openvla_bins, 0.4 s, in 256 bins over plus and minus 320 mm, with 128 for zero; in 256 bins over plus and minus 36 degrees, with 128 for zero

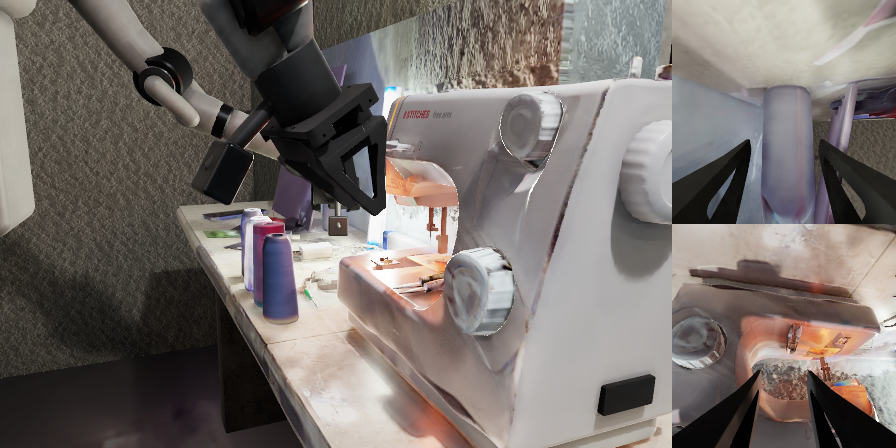R 22 -23 442, 47 77 43, -49 -18 85, 39. L -5 -39 1190, -7 41 91, -100 0 -8, 61. Camera 256, 0 -98 -20

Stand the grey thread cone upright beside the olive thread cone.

128 128 128 128 128 128 113 128 128 129 128 128 128 176
